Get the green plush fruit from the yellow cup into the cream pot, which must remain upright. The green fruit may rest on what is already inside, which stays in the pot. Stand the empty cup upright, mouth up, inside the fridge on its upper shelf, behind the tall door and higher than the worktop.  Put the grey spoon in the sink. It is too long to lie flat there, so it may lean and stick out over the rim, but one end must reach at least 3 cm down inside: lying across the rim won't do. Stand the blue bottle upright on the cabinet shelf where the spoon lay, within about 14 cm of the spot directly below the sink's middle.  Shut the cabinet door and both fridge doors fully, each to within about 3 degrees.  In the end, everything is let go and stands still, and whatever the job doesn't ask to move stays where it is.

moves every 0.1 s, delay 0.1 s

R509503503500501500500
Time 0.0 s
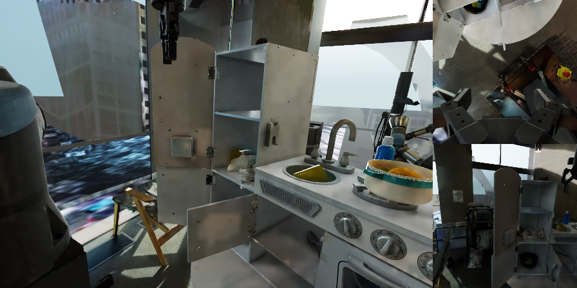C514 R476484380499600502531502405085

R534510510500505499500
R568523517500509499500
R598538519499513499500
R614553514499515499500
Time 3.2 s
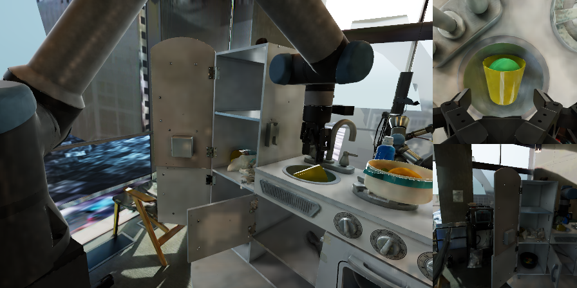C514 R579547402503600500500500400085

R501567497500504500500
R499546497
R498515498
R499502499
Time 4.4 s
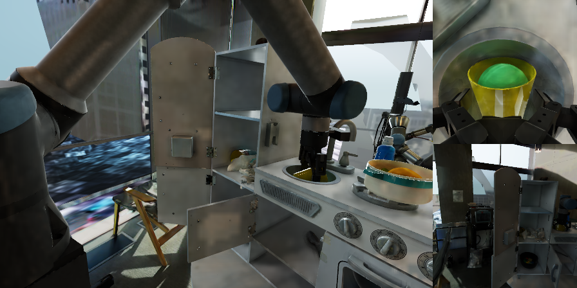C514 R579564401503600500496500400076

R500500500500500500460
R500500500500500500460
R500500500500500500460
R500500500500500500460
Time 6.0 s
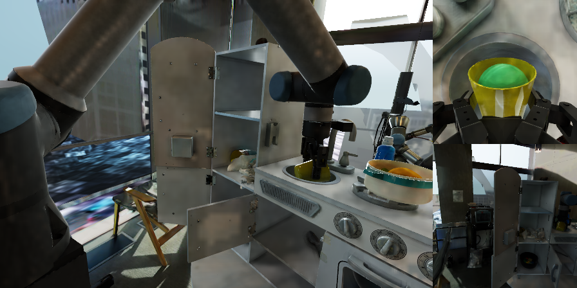C514 R579552400502600500496500400066

R499438496
R500480499
R502496500
R502496500
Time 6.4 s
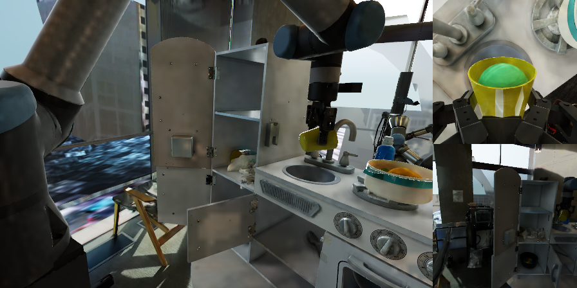C514 R579532399503600500496500400066

R501497500
R501498501
hold
hold
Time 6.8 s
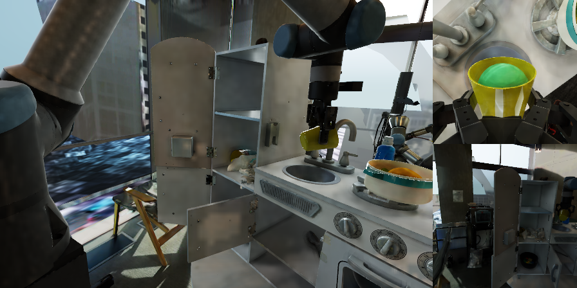C514 R579531399503600500496500400066

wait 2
R508496478500500501490
R522487429499500503490
R530479385500501505490
R522481391500501505490
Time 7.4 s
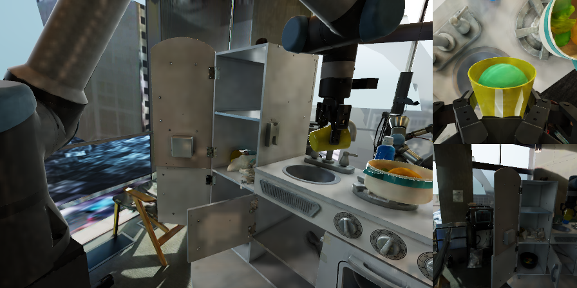C514 R584528385501600500496500400066

R509490440501501503490
R501498483
hold
hold
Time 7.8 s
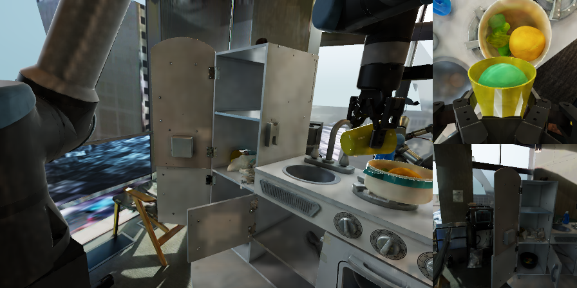C514 R588524364498600500495500400066

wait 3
R502502499500500504490
R505503499500500507490
R508503499500500509490
R507503500500500508490
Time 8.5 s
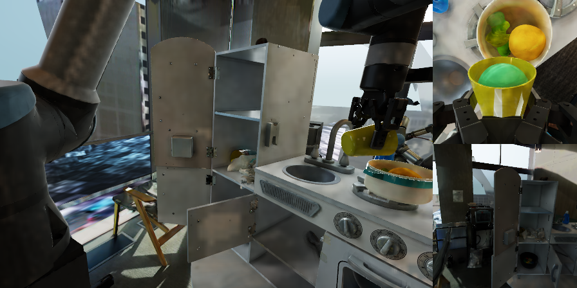C514 R589525363493600500495500400066

R507503500501500508490
R506503500501500508490
R505503499500500506490
R504501499500500507490
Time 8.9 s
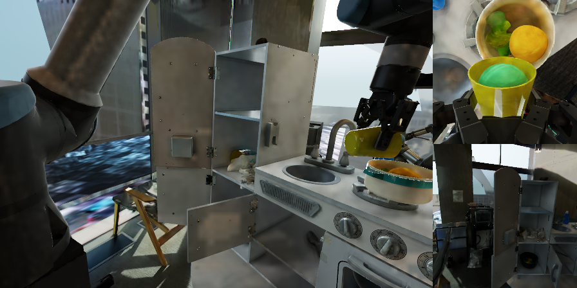C514 R591525363483599501495500400066

R505499500500500510490
R506498500501500513490
R506499500501500513490
R505499499501500513490
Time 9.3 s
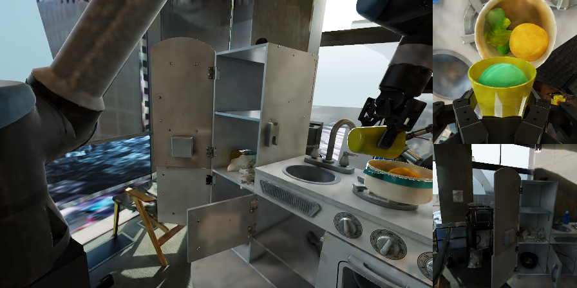C514 R592524363471596501495500400066

R506498500501500513490
R506498500500500513490
R506498500500500513490
R504500500500500508490
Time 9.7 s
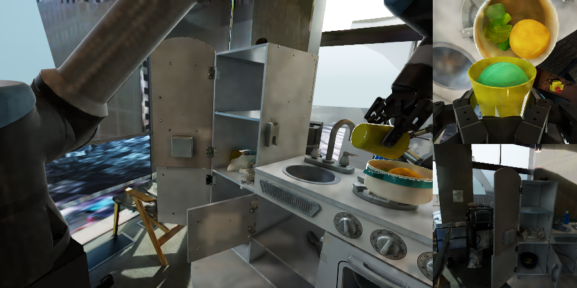C514 R594522363456590502495500400066

R503501500501500504490
R501503500
hold
R501502500
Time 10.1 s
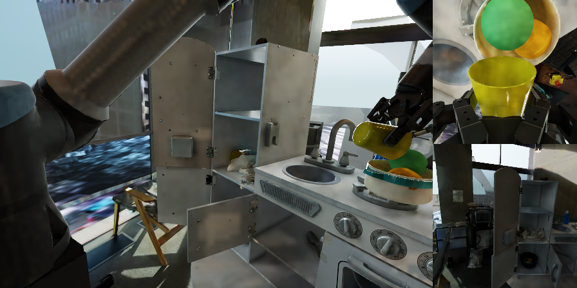C514 R594522363451587503495500400066

R501502500
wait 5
R499498501500500499490
R496493506500499496490
R491485513501497493490
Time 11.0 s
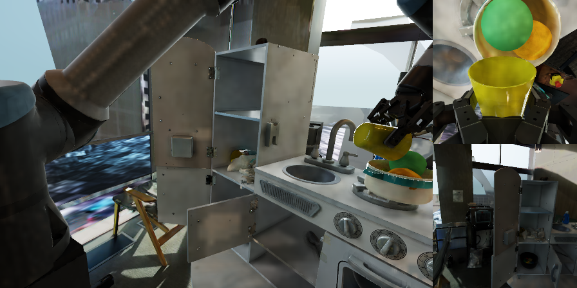C514 R594522363451587503495500400066

R485476522501495489490
R478468528502493486490
R470461533503492482490
R462457536504491480490
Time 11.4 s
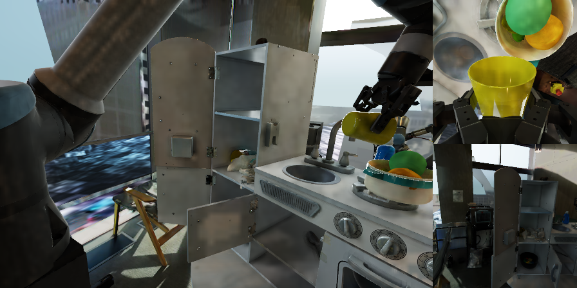C514 R589515371464593502502502400066

R454455538505490478490
R446455538505490476490
R438454536507489475490
R431457532507489474490
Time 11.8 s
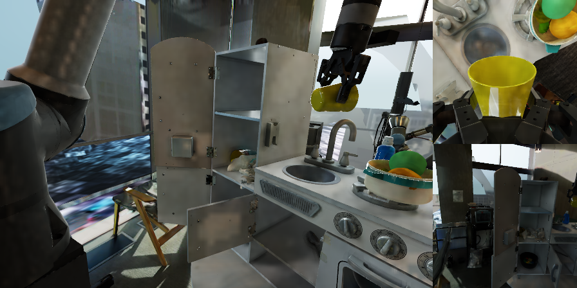C514 R573500384490599505515506401066

R425460528508488475490
R421465523509488474490
R420471517509488475490
R420478511510489476490
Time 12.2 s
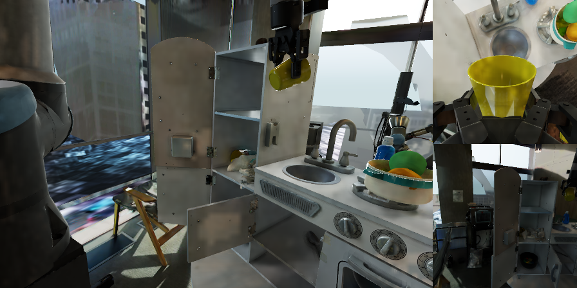C514 R547487394520597516531509405066

R423483507509490478490
R427487503509491480490
R435492500508492483490
R443496497508493485490
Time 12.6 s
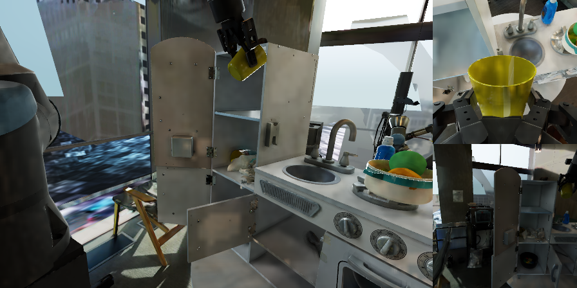C514 R520481396542586530545509411066

R454499496507494488490
R465500496505495491490
R478500497503497494490
R489500499501499497490
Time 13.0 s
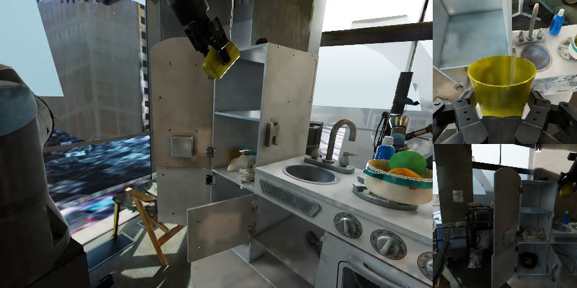C514 R505480395551576540552509415066

R496500500
hold
hold
hold
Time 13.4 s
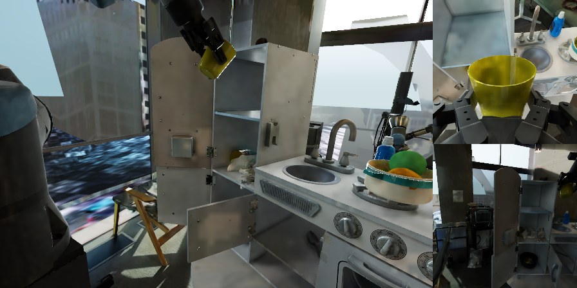C514 R503480395552575540553508416066

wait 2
R501500501
R506500505501499499490
R512499512502498497490
R520498520503498495490
R525499526504497494490
R530500531504497493490
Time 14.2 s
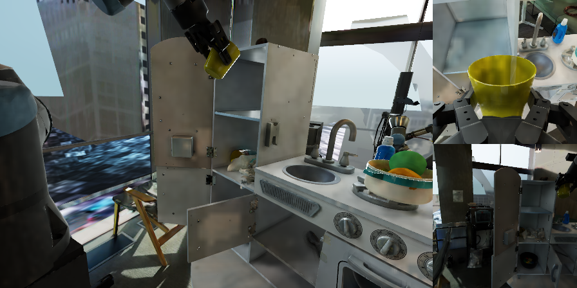C514 R508480400554572543555508417066

R532501535505496492490
R534503540505496491490
R534507542506495490490
R533511544506495489490
